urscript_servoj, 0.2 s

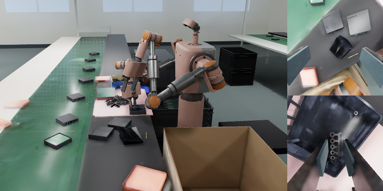R joints 160 -107 -128 -58 47 116 -66, 415 40 34, -10 17 -98, 86 52 0, 23. L joints -153 -76 113 -121 -55 148 -17, 463 388 283, 33 0 -94, -62 -76 -22, 78. Camera 524 1712 729, -10 -93 -34, -99 11 0
servoj([2.7864, -1.8739, -2.2281, -1.0167, 0.8209, 2.0322, -1.1507]) # right
rq_move(180) # right
servoj([-2.6773, -1.3194, 1.9656, -2.1126, -0.9566, 2.5868, -0.2983]) # left
rq_move(0) # left

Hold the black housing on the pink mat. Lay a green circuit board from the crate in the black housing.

servoj([2.8338, -1.8785, -2.1868, -1.0357, 0.8421, 2.0936, -1.1260]) # right
rq_move(181) # right
servoj([-2.6873, -1.2677, 2.0017, -2.1141, -1.0150, 2.5369, -0.3366]) # left
